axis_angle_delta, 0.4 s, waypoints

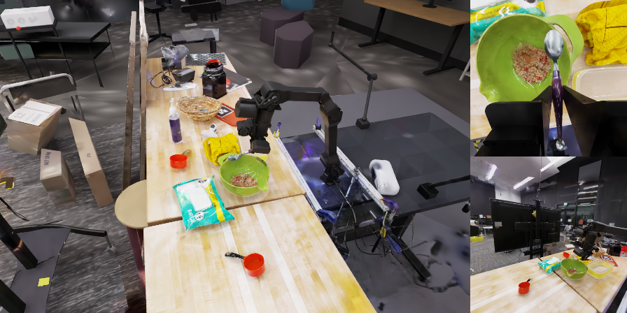R 347 -92 140, 18 -11 -98, -35 -93 4, 13. Camera 788 670 831, -33 -69 -64, -90 43 0

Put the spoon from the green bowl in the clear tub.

position: -3.3 -5.6 1.2; rotation: -0.10 -0.09 -0.99 29.6; gripper: 0.0
